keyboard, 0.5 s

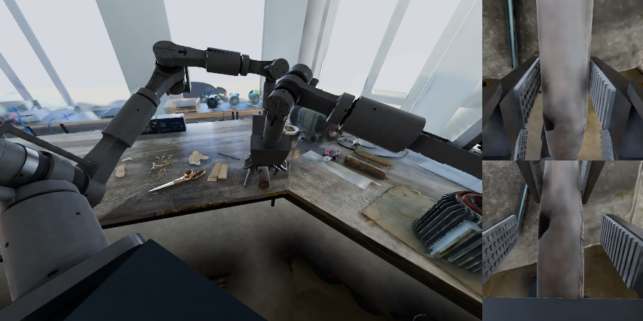R 79 363 449, 4 87 50, 100 0 -7, 65. L 83 383 497, -2 98 -21, 100 1 -8, 36. Base. Head 29 36. Camera 460, 0 58 82, 100 0 0

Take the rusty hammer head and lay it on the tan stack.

R> a3 r20 s15 L> x36
